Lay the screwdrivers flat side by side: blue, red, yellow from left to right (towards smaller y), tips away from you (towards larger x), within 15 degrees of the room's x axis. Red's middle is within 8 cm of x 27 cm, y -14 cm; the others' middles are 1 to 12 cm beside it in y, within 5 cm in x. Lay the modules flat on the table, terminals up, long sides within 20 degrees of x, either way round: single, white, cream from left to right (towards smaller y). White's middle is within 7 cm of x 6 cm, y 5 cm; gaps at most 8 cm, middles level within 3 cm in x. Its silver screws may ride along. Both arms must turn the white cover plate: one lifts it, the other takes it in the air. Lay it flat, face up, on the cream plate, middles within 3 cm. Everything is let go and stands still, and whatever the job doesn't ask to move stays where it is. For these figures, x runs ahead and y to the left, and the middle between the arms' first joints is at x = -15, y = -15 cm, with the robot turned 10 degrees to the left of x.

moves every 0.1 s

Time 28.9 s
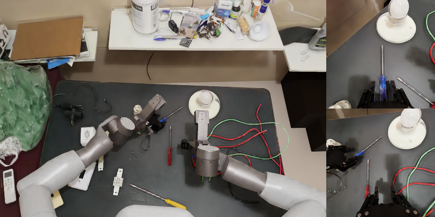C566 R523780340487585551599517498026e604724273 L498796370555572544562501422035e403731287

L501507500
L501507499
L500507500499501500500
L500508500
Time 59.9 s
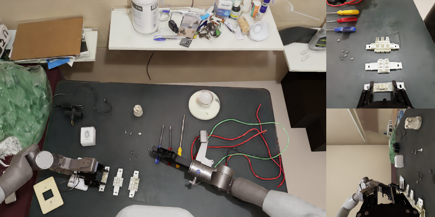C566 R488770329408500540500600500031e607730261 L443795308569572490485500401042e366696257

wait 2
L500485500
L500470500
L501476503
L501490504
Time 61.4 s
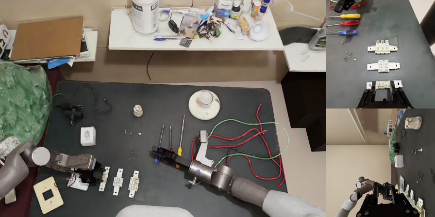C566 R488770329408500540500600500031e607730261 L440789310566574489484500401026e365694255

L476509527503503508484
L476509527502503509500
L478508524502503508500
L481507521502502506500
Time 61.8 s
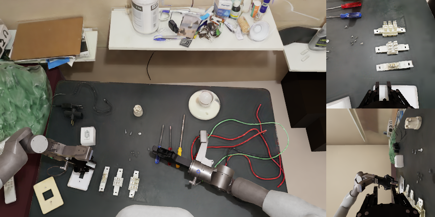C566 R488770329408500540500600500031e607730261 L432792319558581488480500402017e367694261

L485506516501502505500
L491503509501501503500
L493502508501501502500
L492503508501502503500
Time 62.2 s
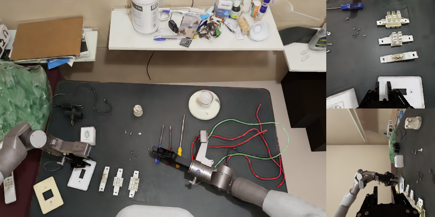C566 R488770329408500540500600500031e607730261 L427793323554583488478501402017e369694265

L492504508501502503500
L494502507
L494502506500500502500
L495503505500500502500
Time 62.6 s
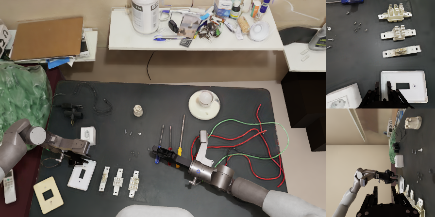C566 R488770329408500540500600500031e607730261 L424794326551585488477501403017e370694267

L495503505500501502500
L495503505500501502500
L497502503
L498501500
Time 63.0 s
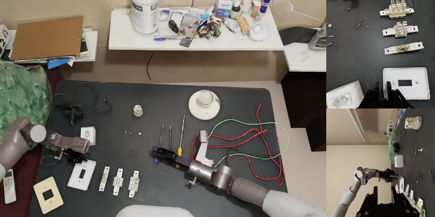C566 R488770329408500540500600500031e607730261 L423795328549586488476500403017e370694268

hold
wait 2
L501504499
L502506499
L502506498
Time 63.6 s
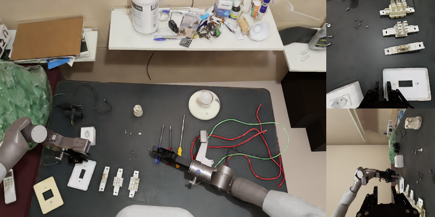C566 R488770329408500540500600500031e607730261 L423796328549586488476500403017e371694269

L502506498
L502507498
L502507498
L501507498
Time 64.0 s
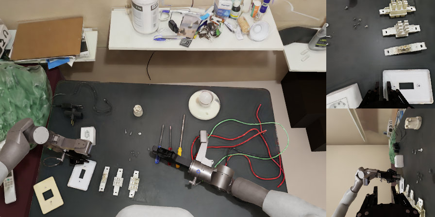C566 R488770329408500540500600500031e607730261 L424798327549586488476500403017e371695269

L501508498
L500507499
L500507499
L500507499
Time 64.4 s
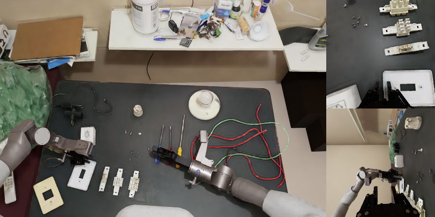C566 R488770329408500540500600500031e607730261 L424800327549586488476500403017e372696270

L500506499
L499505499
L500506499
L500507499
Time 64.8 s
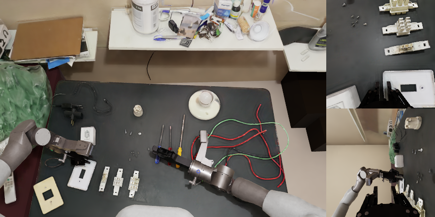C566 R488770329408500540500600500031e607730261 L425801327550586488476501403017e372697271

L500500500
L500500500
L500500500
hold
